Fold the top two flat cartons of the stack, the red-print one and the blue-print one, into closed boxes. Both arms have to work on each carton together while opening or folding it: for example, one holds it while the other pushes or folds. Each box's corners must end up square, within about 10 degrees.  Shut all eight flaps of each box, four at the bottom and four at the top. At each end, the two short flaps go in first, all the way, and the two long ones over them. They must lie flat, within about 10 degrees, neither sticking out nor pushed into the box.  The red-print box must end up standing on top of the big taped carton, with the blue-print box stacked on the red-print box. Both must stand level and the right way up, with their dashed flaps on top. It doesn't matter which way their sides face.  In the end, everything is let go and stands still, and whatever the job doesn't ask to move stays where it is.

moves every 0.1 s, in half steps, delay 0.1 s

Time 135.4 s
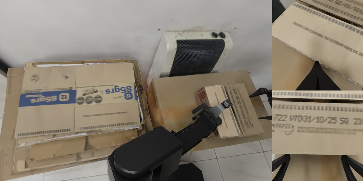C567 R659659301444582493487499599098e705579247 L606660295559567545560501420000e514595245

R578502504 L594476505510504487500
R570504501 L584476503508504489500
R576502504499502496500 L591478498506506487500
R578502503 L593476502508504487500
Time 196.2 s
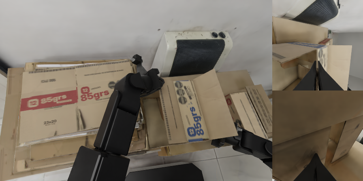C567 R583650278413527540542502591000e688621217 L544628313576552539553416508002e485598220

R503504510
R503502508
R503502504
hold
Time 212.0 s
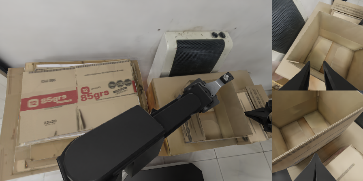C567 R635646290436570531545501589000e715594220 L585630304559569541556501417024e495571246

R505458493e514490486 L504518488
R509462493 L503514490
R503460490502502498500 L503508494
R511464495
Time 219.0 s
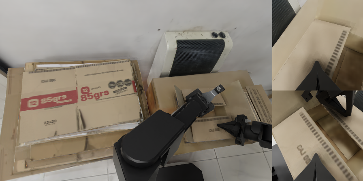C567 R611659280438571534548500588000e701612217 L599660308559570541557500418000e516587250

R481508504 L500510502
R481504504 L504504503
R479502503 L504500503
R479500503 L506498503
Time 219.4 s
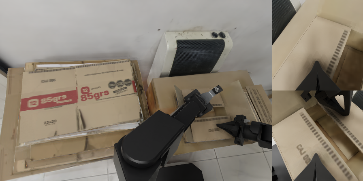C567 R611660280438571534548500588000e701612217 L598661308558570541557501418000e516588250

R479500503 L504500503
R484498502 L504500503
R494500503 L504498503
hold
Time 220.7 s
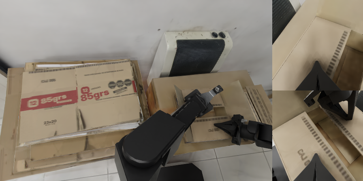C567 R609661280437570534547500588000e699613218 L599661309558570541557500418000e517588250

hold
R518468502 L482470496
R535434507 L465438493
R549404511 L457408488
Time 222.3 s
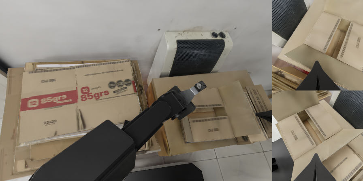C567 R640635288436570532545500589000e720589215 L565638299558571540557500418000e483572236

R551536525505504509500 L466522479508502489500
R563564527501506506500 L455546472505502491500
R562570520499506508500 L437570461501498494500
R516564516497506504500 L469570474498494500500
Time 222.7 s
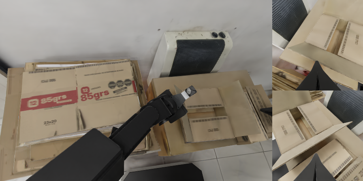C567 R649640293432564535544498590000e720589215 L561641296565563543554501416000e480573232

R474558513496506499500 L517556482498494502500
R447538505 L549536484
R438502498499498506500 L570504487499504494500
R448474497501502504500 L567480495501502494500
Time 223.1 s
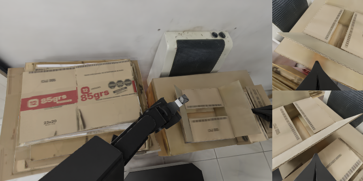C567 R645650295432564536546500589000e715596216 L562650294563564545557501418000e481578231

R438454494505500507500 L569464499503502492500
R421468485505496509500 L579470497503504492500
R422488481501496506500 L581484499501504494500
R428500482 L577494498
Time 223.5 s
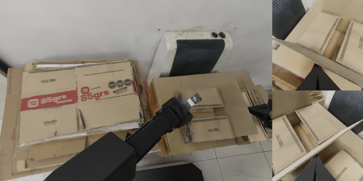C567 R634646295431562538548499588000e712600217 L573647295563562546557502418000e486581234

R430502482 L573500500e542532518
R434516483 L563520500e545538514
R441526486 L552536501
R453530488 L536542505
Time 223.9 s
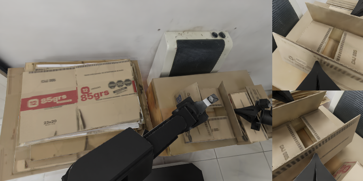C567 R622648293431562537547499588000e706606219 L587648296566560545556501417000e494586239

R479520493 L514528502
R492522497 L506528499
R496526497 L504530499
R491530495 L508536497
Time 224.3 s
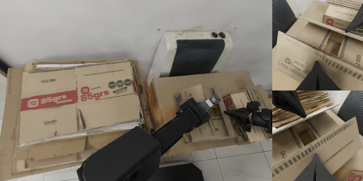C567 R617652293430561537546499589000e702610219 L591652297566560545556501417000e499589240

R487526492 L511532493
R495518495 L505520495
R501516496 L501516496
R503516496 L501516496
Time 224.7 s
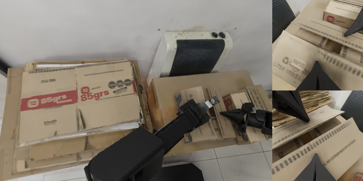C567 R615655292430561537546500589000e700611220 L593656297565560545557501418000e502591241

R501518496 L501520494
R499518494 L501522492
R499518494 L501522492
R499518494 L501520494
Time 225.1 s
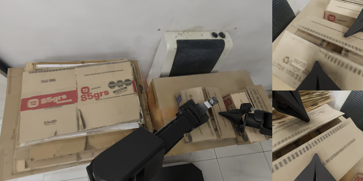C567 R615657293430561537547499589000e700612220 L593658298565560546557501418000e503592241

R501516494 L503514494
R503510494 L501510494
R503506494 L501508492
R503506494e497508490 L499508492
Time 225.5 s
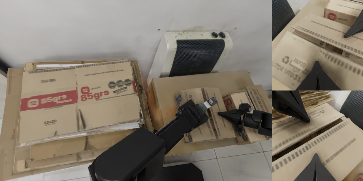C567 R614658293430561537547500588000e699612220 L593659298565561546557501418000e504593241

R503506494 L499508492
R501504496 L499506494
R505508493
R505508493
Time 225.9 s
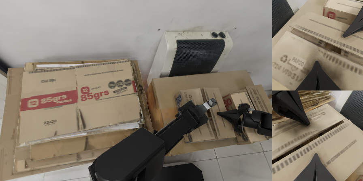C567 R613659292430561537546499589000e698613220 L593660297565561545557500418000e504593241

R504502497
R504500501
hold
hold
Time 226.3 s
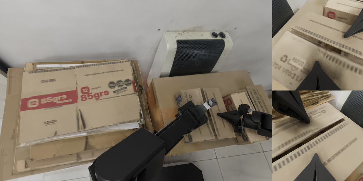C567 R614659292430561537547500588000e698613219 L593660297565561545557500418000e504593241

hold
R500504500 L500504500
R500508500 L502508500
R502508500 L498508500
R500506498 L498506502
R498504498
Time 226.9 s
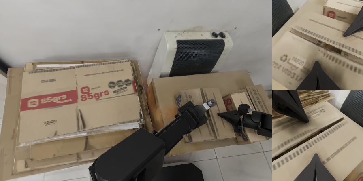C567 R615660292430561537547500588000e699613219 L593661297565561545557500418000e504593241

R498504498
hold
R498502498
hold
hold
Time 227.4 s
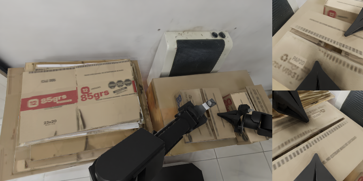C567 R615660292430561537547500588000e699613219 L593661297565561545557500418000e504593241

hold
R509480493495506491500 L500480500492500511500
R522456487488512482500 L500460500485500524500
R519426482490512485500 L506436503482500526500
R528416490494512481500 L511420506487502522500
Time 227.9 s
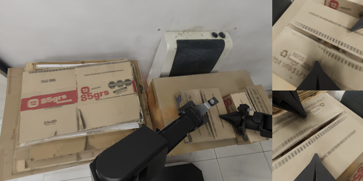C567 R617658289439571535552502585000e699613217 L591661296555574539558500419000e504591242

R547442478503516492500 L530432502490494503500
R556468461511516506500 L541452497492486483500
R555500453506512503500 L532476490492488483500
R558502457506514501500 L527490481488486484500
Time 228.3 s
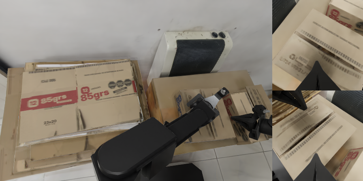C567 R624651284445572542562501579000e705611209 L594651298551578537564495423000e505586246

R557480469513518506500 L530486484486480482500
R553486467510512503500 L534480486490486483500
R554498459506512501500 L537480483490488483500
R559486468511516506500 L532480488488482482500
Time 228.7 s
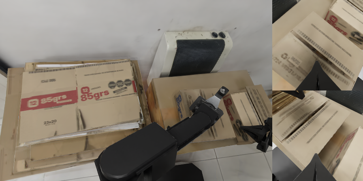C567 R633652277447568551570501571000e711608196 L597650296553576538572483433000e507591244

R553486467510512503500 L528482488490486485500
R556496461506512501500e525470437 L532482484490486483500
R555486465511516506500 L532480486487482480500
R549488468508514503500 L528482486490486483500
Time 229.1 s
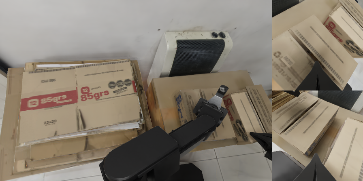C567 R642651270450561561578500563000e715604184 L601649295554574539578472445000e508595242

R546496460506512503500 L532480486490486483500
R553484469511516506500 L530480488489482480500
R551490468506514501500 L528480488490486483500
R537508477506510501500 L532482484488484482500
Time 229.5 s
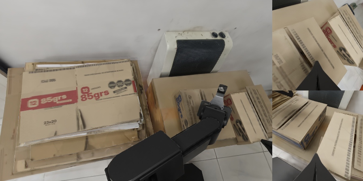C567 R652652262455557569585502553000e717600171 L605647294557571541581460457000e511600239

R533506498514512504500 L532482488487478480500
R542520500512516502500 L540482485485476476500
R544538488508518503500 L543482482483476476500
R540538487507518505500 L538482485483476476500
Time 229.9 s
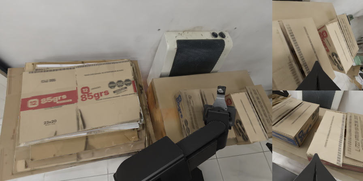C567 R658653260459549577588499547000e716598165 L609647293558569544582447476000e516607236

R543534492508518503500 L538478487485476476500
R529522496504512501500 L525482491492486483500
R527520496504510501500 L524484489492488485500
R524514499508510503500 L517486494492484485500
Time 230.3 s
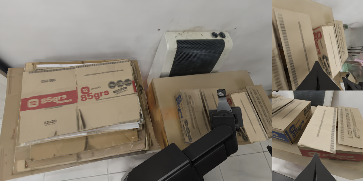C567 R664658259466544583592500538000e713600160 L614645292559566546577437493000e522614232

R529522496504512503500 L523484491492484483500
R519516494502508500500 L522486487494492487500
R516510498502506500500 L515486492495494489500
R514508500504506501500 L508484499495492491500
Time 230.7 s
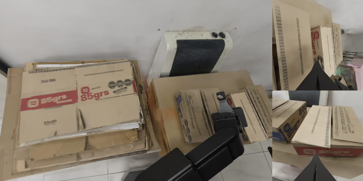C567 R667661258469541586594500534000e712601158 L617645291559564549572431503000e526618228

R516512498504508503500 L513486496493492491500
R515512496502508502500 L517486492495492489500
R517512496502508500500 L515486492495492489500
R518508498504508501500 L513490492493492489500
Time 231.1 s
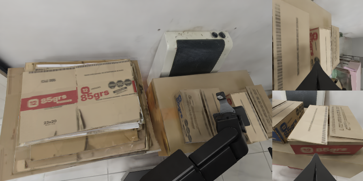C567 R669663257472538588595500530000e710602157 L619644291559564550569429510000e529620227

R512508500 L509488495497496492500
R508504501 L506488497
R504500503 L500490498
R504498503 L500490498
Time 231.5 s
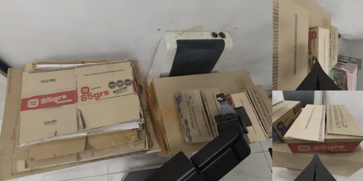C567 R671664257474537589596500528000e710603156 L620644290559563550567427513000e531621225

R504498503 L500490498
L500490498
L500494498
hold
hold
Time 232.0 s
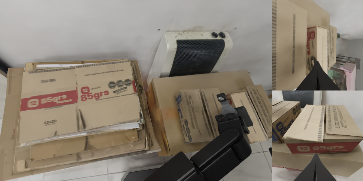C567 R671664257474537589596500527000e709603156 L620643290560562550566426513000e531621225

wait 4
R495512525 L500500500500500500540
R491524549 L500500500500500500540
R489514555 L500500500500500500532
R487502539 L500500500500500500512
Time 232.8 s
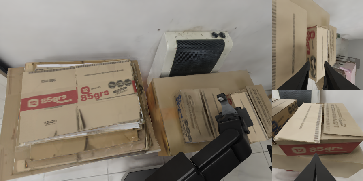C567 R672666262476537590597500526000e708605159 L621643290560562550566426513033e531621225

R489502519
R490506517
R489486521
R488472517
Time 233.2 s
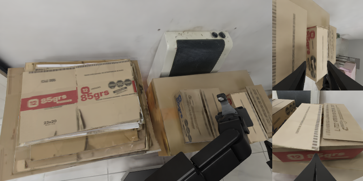C567 R672667265477538590597499525000e708608162 L621643290560562550566426513039e531621225

R489464509
R487456508
R487450506502494500500
R481444509502492502500
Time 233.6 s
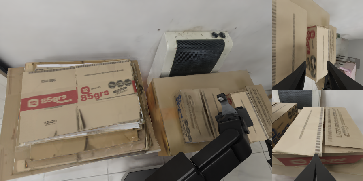C567 R669663266476538589596500526000e708607162 L621643290560562550566426513039e531621225

R476438513504490501500
R476440511504490499500
R473444506502488498500
R473444502502488498500
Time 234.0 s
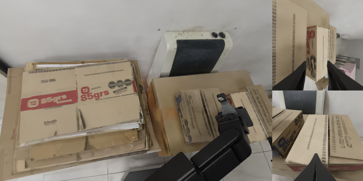C567 R665655267472537588595501530000e709606162 L621643290560562550566426513039e531621225

R458444500502482498500
R438446496500474498500 Le495494507
R442456496500476498500 Le493494507
R436470495498476498500e509498525 L497496504
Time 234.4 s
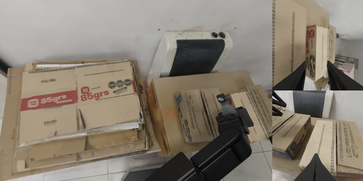C567 R658648267464539585592500539000e712604163 L621643289561562550565425514039e531621225

R436480499495476495500 L496496503
R437478504499478496500 L495496505
R453478506502484498500 L495498505
R466490501499486496500 L497496506
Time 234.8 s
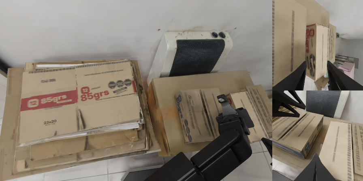C567 R647647265455543578587501549000e712605167 L621643289561562550565425514039e531621225

R469496502497488496500 L499496504
R471494504499488496500
R481490506503492496500
R483492504503492496500
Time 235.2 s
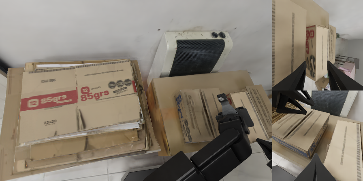C567 R643648265452547574585501553000e711606169 L621642290561562550565425513039e530621226

R481494504500492498500
R479494505500492498500
R481494506500492498500
R479498503501492496500
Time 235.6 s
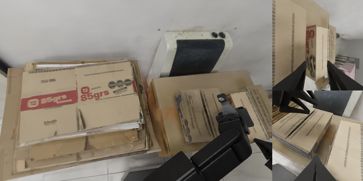C567 R641649265451549572583501556000e711607171 L621642290560562550565425513039e530621226

R485496504501494496500
R489492505
R493490505
R493492505
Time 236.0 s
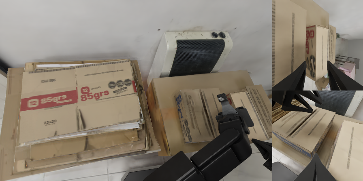C567 R639649264450550571582500557000e711608172 L621642290560562550565425513039e530621226

R493492505
R496492503
R498494502
R496496499
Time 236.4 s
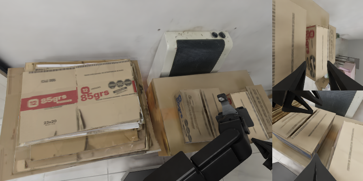C567 R639649265450550571582500558000e711608173 L621642290560562550565425513039e530621226

hold
hold
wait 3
R529510496506508503500
R558520492511516506500
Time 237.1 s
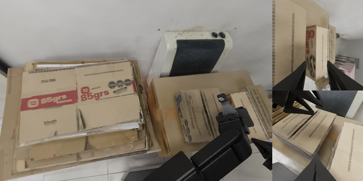C567 R638647265449547572581500558000e711607172 L621642290560562550565425513039e530621226

R574542478504518503500
R582556473500520500500
R584546479506522503500
R579544480506522503500
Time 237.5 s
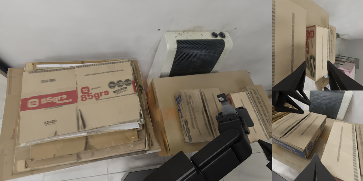C567 R648650264454538580587499550000e712605166 L621642290560562550565425513039e530621226

R578550476502522502500
R576548476505524505500
R572546475503524506500
R559562484501520504500
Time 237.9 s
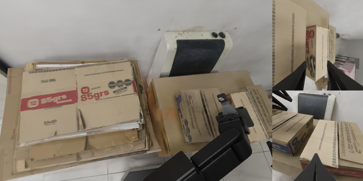C567 R661654263463529588592498539000e711603161 L621642290560562550565425513039e530621226

R545562496503516504500
R536564503502516502500
R525548509504514503500
R518536504502510502500
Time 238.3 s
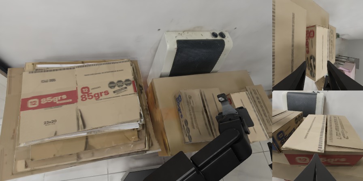C567 R670662263471524593595499530000e708606160 L621642290560562550565425513039e530621226

R508530503498506502500
R499520506
R494514511
R495512505
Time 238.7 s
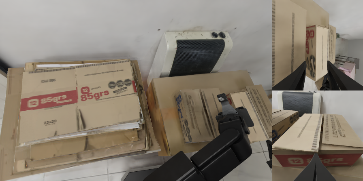C567 R671664266473523594596499528000e707608162 L621642290560562550565425513039e530621226

R496516501
R496518501
R495516507
R495514507
